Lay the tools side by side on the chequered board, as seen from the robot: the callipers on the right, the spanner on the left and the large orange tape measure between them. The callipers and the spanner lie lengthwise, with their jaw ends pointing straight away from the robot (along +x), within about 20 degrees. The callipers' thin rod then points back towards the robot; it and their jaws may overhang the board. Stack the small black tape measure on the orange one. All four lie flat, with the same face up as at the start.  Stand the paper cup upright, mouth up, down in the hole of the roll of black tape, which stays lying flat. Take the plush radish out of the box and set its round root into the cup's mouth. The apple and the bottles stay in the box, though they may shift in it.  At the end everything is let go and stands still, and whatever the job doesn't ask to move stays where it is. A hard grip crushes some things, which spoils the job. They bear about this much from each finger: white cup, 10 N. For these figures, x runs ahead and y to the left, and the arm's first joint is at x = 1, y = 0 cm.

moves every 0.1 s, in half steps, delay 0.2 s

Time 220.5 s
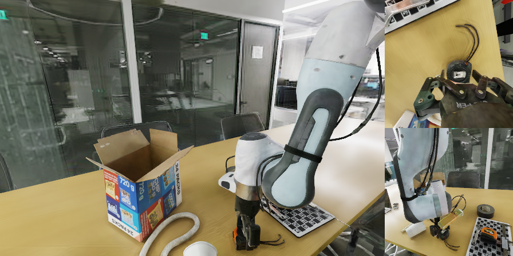C517 R540634369500600500508500400081e591474334

R502500499500500500460
R502500499500500500460
R502500499500500500460
hold
hold
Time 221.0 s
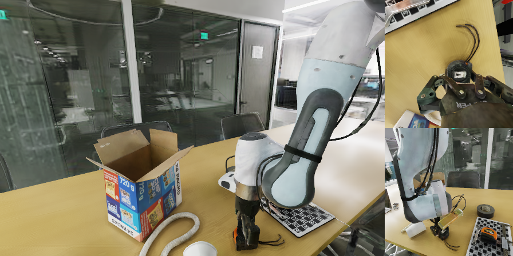C517 R540634369500600500508500400067e591474333

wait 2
R502474499
R502448499
R504402502499502498490
R516362508
R559352536502508496490
R602362556504516492490
R642406576504526492490
R659444588502530493490
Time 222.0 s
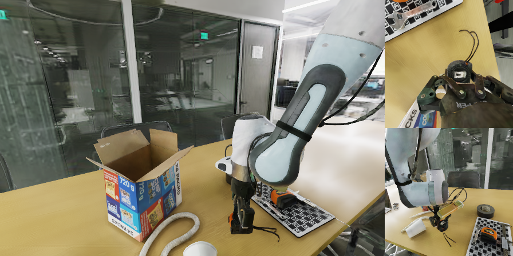C517 R539617375497600499501499400067e597467325

R658474594499534496490
R654488599496536498490
R645492606494536499490
R634492612494536502490
R620500610494534502490
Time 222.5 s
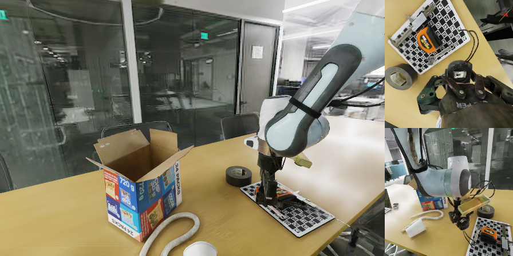C517 R569610395501600502477502403067e605464320

R612508606495532504490
R574532575494522505490
R542552546494514505490
R512556519494506505490
R496550508
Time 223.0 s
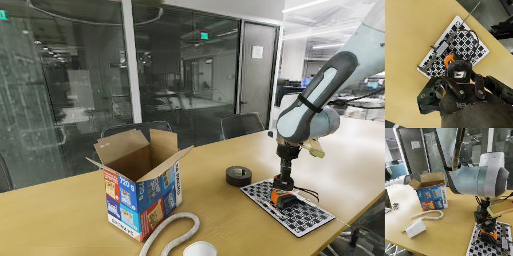C517 R589613412501600502458502409067e611468328

R493528508
R494510509
R497498510
R499492508
R499490506
